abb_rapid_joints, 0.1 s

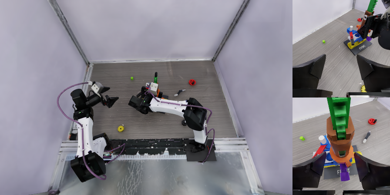R joints 64 111 86 -52 76 77, 308 -18 167, 90 -36 -25, -37 -93 -1, 79. L joints 19 48 37 -8 65 18, 267 237 248, 67 -73 -14, -74 -67 -1, 89. Camera -164 11 956, 49 2 -87, -1 -100 -3
T_ROB_R: MoveAbsJ [64.3,111.2,86.3,-51.7,75.6,76.8], vmax, fine, tool0;
T_ROB_R: g_MoveTo 79.1;
T_ROB_L: MoveAbsJ [18.8,47.7,37.1,-7.9,65.2,17.5], vmax, fine, tool0;
T_ROB_L: g_MoveTo 88.6;

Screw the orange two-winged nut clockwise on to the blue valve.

T_ROB_R: MoveAbsJ [66.0,107.0,80.0,-43.2,75.1,69.1], vmax, fine, tool0;
T_ROB_R: g_MoveTo 80.3;
T_ROB_L: g_MoveTo 89.1;
